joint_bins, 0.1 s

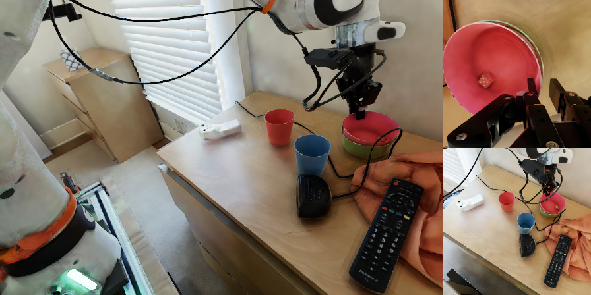R joints 18 49 -31 -86 13 127 11, 693 -122 65, -7 -21 -97, 39 89 -22, 22. Camera 136 -391 441, 38 70 -61, 79 -58 -18

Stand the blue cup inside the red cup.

129 125 127 128 127 125 128 65
